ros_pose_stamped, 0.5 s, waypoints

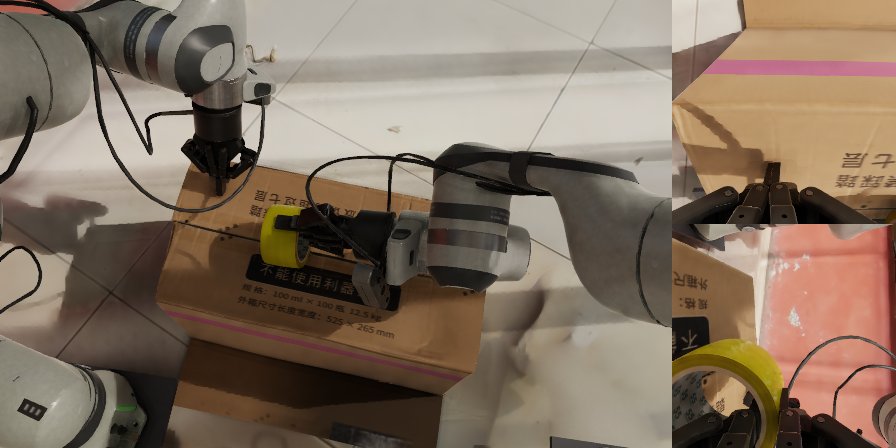R 295 142 369, 6 98 -19, 1 19 98, 16. L 385 279 290, -43 3 -90, -7 -100 0, 0. Camera -38 15 1151, 40 6 -91, 15 -99 0
right_pose: {position: {x: 0.2946, y: 0.1422, z: 0.3688}, orientation: {x: 0.022, y: 0.771, z: 0.636, w: 0.021}}
right_gripper: {position: 0.0160}
left_pose: {position: {x: 0.3846, y: 0.2795, z: 0.2897}, orientation: {x: -0.975, y: 0.032, z: 0.222, w: 0.009}}
left_gripper: {position: 0.0001}

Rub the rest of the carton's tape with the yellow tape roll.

right_pose: {position: {x: 0.2917, y: 0.1107, z: 0.3610}, orientation: {x: 0.024, y: 0.777, z: 0.629, w: 0.020}}
right_gripper: {position: 0.0002}
left_pose: {position: {x: 0.3835, y: 0.2796, z: 0.2854}, orientation: {x: -0.975, y: 0.031, z: 0.221, w: 0.009}}
left_gripper: {position: 0.0005}
